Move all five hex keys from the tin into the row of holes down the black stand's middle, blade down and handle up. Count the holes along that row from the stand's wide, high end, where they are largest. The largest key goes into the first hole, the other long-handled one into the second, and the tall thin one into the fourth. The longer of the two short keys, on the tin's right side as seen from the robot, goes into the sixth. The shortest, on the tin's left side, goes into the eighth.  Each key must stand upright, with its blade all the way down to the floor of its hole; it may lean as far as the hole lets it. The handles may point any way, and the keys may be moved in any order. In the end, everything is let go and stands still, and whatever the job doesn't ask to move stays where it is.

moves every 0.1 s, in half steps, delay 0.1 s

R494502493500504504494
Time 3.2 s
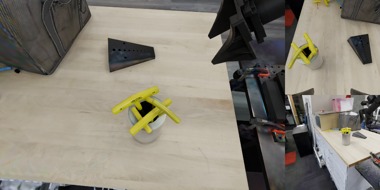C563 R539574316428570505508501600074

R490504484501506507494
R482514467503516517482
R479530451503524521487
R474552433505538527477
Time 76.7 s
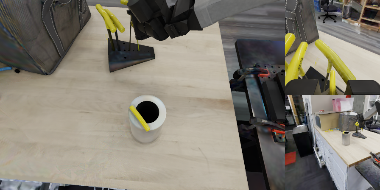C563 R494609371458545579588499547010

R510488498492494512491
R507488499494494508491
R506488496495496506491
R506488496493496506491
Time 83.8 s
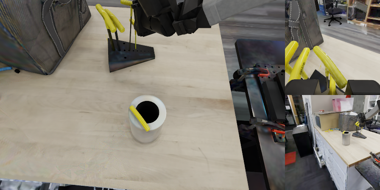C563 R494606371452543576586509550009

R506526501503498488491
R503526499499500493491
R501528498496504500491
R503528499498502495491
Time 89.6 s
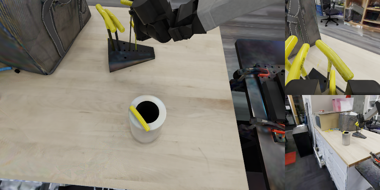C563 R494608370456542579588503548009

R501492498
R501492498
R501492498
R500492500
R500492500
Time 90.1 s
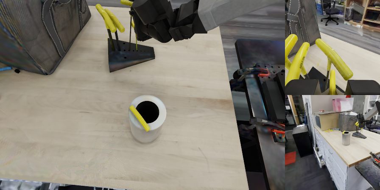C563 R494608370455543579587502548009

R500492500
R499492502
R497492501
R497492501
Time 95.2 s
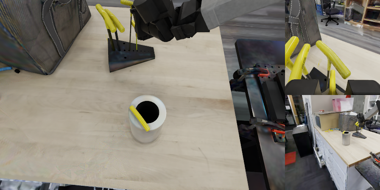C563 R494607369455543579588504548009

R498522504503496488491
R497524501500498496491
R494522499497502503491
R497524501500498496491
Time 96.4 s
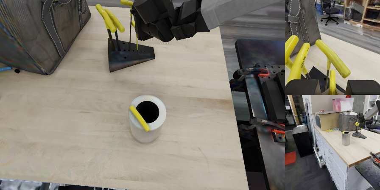C563 R495607369456543579588503548009

R498536510496500494491
R498536510496500494491
R496540509494498493491
R491542509494498493491
R490546508494498495491
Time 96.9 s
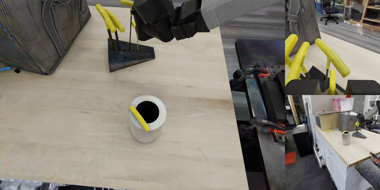C563 R495608369456544578588502548009

R488546512492498494491
R487544514491498496491
R487544514493498497491
R488544512493498497491
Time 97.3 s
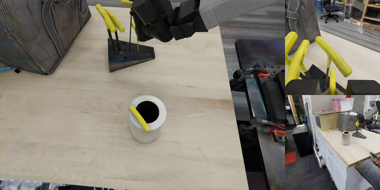C563 R495609369456545578588502548009

R491544511493498497491
R491544511493498497491
R491546509494498495491
R491544509494498495491
R497544507494498495491
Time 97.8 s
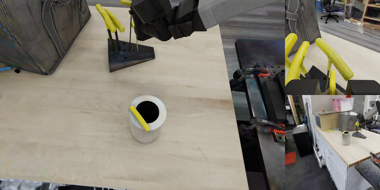C563 R494609370456546577588503548009

R499534502495498496491
R498506499
hold
R498496499
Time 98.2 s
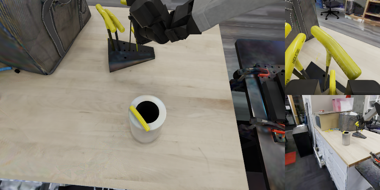C563 R494615370457549576587502549010

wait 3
R500498500502500501514
R500498500502500501511
R500498500500500500510
R500498500502500501496
hold
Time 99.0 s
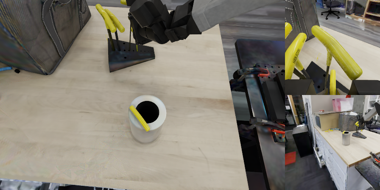C563 R494615370456549575587502549018

hold
R504500502
R505494498
R506488496
R510474487
R515458478
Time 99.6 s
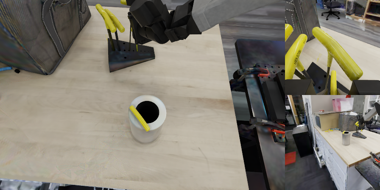C563 R493614370456549575587503549019

R517438457502498501505
R514414432504496506505
R510404397505490509509
R509412376506488511506
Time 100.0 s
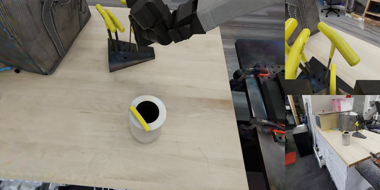C563 R496611364456551574586499552025

R512434360505486509511
R516452351504486506507
R517458349505486504509
R517456349506486507500
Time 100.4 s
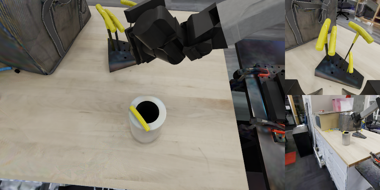C563 R495604339447549569579498562038

R516450351505486509505
R519446354504486511500
R515444357504486511500
R507438356502486514500
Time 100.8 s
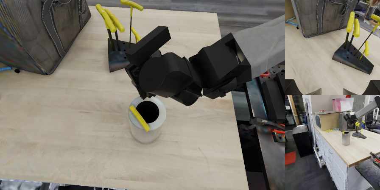C563 R497603313440548563570493571042

R499434369501488518500
R492444384501490518500
R496470419501494512500
R495492443501496507500
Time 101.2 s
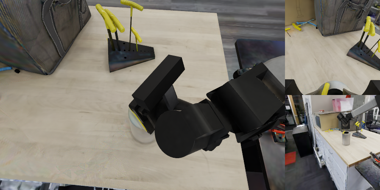C563 R498595288430544556561496579042

R497506472
R497508488
R496500494
R496496494
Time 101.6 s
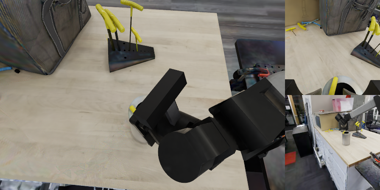C563 R498597286430544556560495580042

R496494494
R497496492
R496494494
R497496492
R497494492
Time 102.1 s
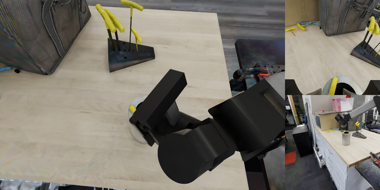C563 R498597286430543556561495579042

R498494495
R498496499
hold
hold
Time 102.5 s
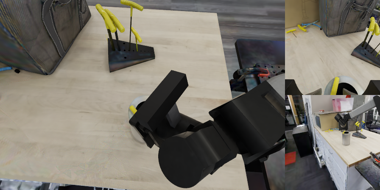C563 R497597285429543556561496579042

hold
R500506500501498503500
R498514499
R505528504
R513542510506498492500
R516548514507496490500
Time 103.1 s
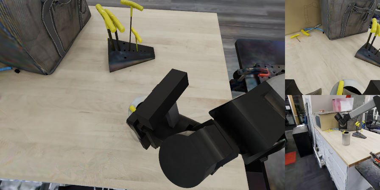C563 R495595284427540555561503579042

R515550516508496488500
R517546516508498488500
R515544516508498488500
R514546517508498488500
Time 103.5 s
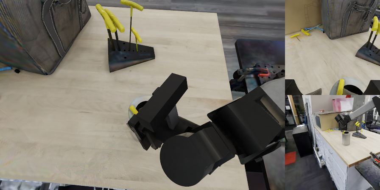C563 R495598284426539555561503579042

R514544517506498487500
R515540516507498485500
R516534512506498487500
R515532511506498487500
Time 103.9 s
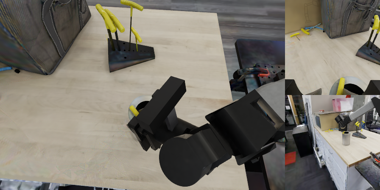C563 R495600284426539555560503580042

R515530511505498489500
R514530513505498489500
R515526511505496489500
R507516508503498493500
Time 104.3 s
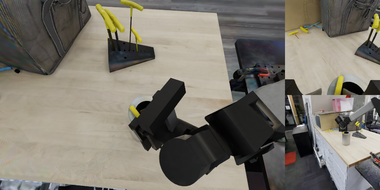C563 R496603284427540555560499580042

R502506505
R500500504
R500500504
hold
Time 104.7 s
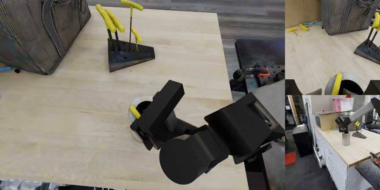C563 R496603285427541555559498580042

hold
hold
hold
R500500500500500500460
R500500500500500500460
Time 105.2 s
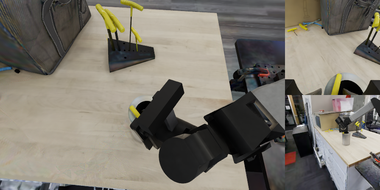C563 R496603285427541555559498580036

R501500503500500500471
R502500501500500500489
R501502498500500500489
R501500498500500500490
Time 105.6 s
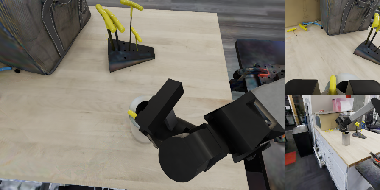C563 R496603285427541555560498580011

R501494498
R501488498
R503464499
R504442500
R503404499497502503490
R499364497494502508490
R488324497489504519490
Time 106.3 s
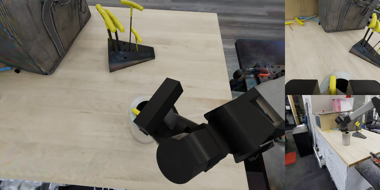C563 R500602287432546557559488580011

R483296499487506527490
R485304522486506531490
R488328545486508531490
R501378584489508524490
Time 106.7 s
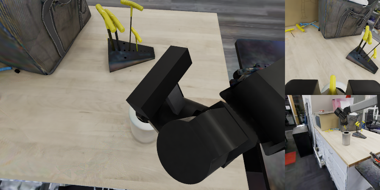C563 R499583288432545558560490579010

R506416606492506518490
R515458619493502515490
R523492623498498508490
R524524615500496504490
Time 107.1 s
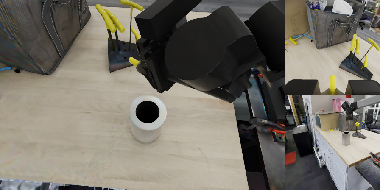C563 R499576310432542561567499575010

R524542606499496502490
R525552599
R522552596500494504490
R519548597499494506490
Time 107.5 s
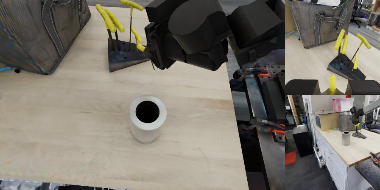C563 R502589328434543562568499573010

R517544596499494506490
R511538591499494506490
R504538583502494505490
R495542573501494503490
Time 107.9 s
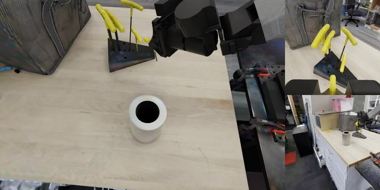C563 R506600348434540563570503571010

R490550564501492498490
R489544552500492496490
R484528543501492498490
R483510527501494503490
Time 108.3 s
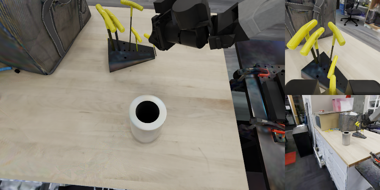C563 R507608358435543563570501572010

R480498519502494505490
R480486510501496507490
R480480504501496507490
R481478502503498508490
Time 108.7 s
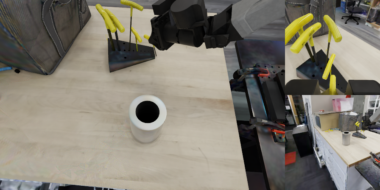C563 R507612361434544561568501573010

R481476502503498508490
R482476505503500508490
R483478503503500508490
R483478503504500506490
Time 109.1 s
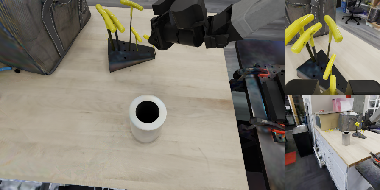C563 R506612361434544561568501573010

R485480504
R488484501
R493492501
R498498499
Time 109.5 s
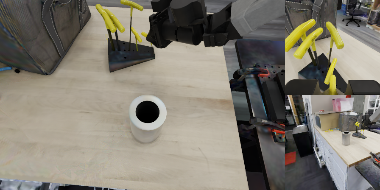C563 R504609361433541561568502573010

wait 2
R501496507496500505490
R500492513492500507490
R499490526483498518490
R498486539475496526490
R494492541471496529490
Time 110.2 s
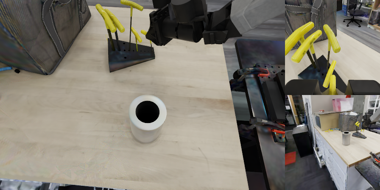C563 R504608366430539560568509573010

R491504533473494525490
R487512514476492520490
R486518502481492513490
R489510495485494509490
